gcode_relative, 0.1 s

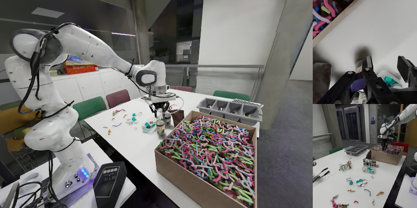R 476 -222 266, -1 2 -100, -80 60 2, 42. Camera 6 -647 641, 66 63 -41, 66 -74 -7

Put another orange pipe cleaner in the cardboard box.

G91 G1 X-9.1 Y27.6 Z-5.9 A0.1 B0.0 C-0.5 S47.7
